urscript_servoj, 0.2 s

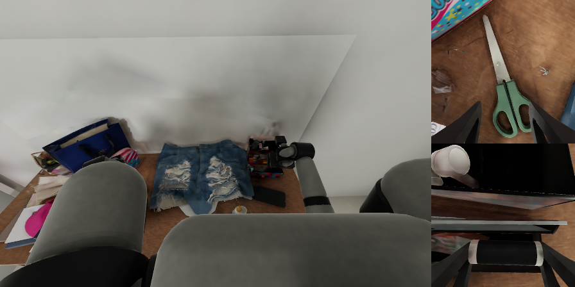R joints 10 10 3 -117 15 77 8, 506 -228 78, 46 -2 -89, -4 -100 0, 61. L joints 11 22 33 -106 32 82 5, 410 446 59, 30 9 -95, 46 -89 6, 45. Torso joints 709. Base. Camera 62 60 679, 69 0 -72, 0 -100 -1
servoj([0.1813, 0.1814, 0.0475, -2.0440, 0.2562, 1.3420, 0.1312]) # right
rq_move(81) # right
servoj([0.1987, 0.3775, 0.5826, -1.8514, 0.5619, 1.4266, 0.0795]) # left
rq_move(126) # left
set_torso([0.709])
set_base([0.000, 0.000, 0.0000])

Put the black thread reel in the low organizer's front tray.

servoj([0.1651, 0.1334, 0.0529, -1.9833, 0.2467, 1.4064, 0.1615]) # right
rq_move(197) # right
servoj([0.1873, 0.3774, 0.5539, -1.7981, 0.5481, 1.3778, 0.0723]) # left
rq_move(121) # left
set_base([0.000, 0.000, -0.0001])
